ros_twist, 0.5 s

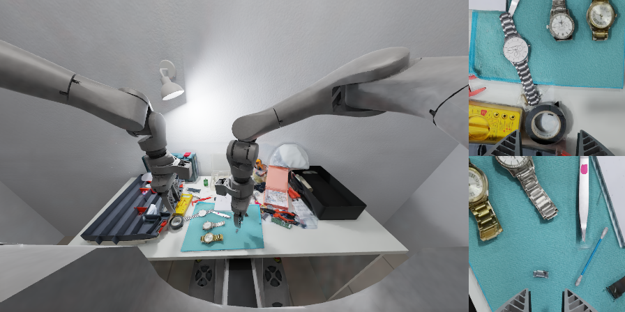R 100 2 66, 0 0 -100, 93 -36 0, 26. L 130 269 139, 0 0 -100, -100 -4 0, 48. Base. Camera -238 24 585, 86 0 -50, 0 -100 0

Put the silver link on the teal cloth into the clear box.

right_twist: {linear: {x: -0.005, y: 0.015, z: -0.023}, angular: {x: 0.00, y: 0.00, z: -0.01}}
right_gripper: {position: 0.026}
left_twist: {linear: {x: -0.001, y: 0.000, z: -0.001}, angular: {x: 0.00, y: 0.00, z: 0.00}}
left_gripper: {position: 0.049}
cmd_vel: {linear: {x: 0.000, y: 0.000}, angular: {z: 0.000}}
